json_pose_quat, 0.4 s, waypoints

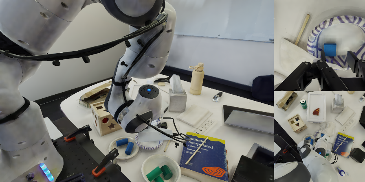R 469 -70 75, 35 21 -91, -69 72 -10, 43. Camera -21 -459 622, 63 64 -44, 70 -71 -2
{"arm": {"position": [0.469, -0.070, 0.075], "rotation": [0.207, -0.372, 0.904, 0.032], "gripper": 0.043}}

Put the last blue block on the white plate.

{"arm": {"position": [0.474, -0.065, 0.071], "rotation": [0.210, -0.380, 0.900, 0.031]}}
